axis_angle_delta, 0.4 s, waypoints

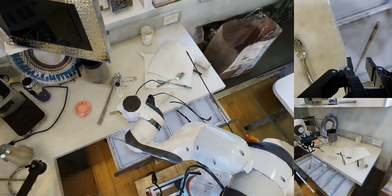R 403 187 76, 7 -3 -100, -96 27 -7, 29. Camera 108 236 1030, 40 -15 -90, -35 -94 0

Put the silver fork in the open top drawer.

position: 13.0 1.3 -0.3; rotation: -0.36 -0.20 0.91 14.7; gripper: 3.0
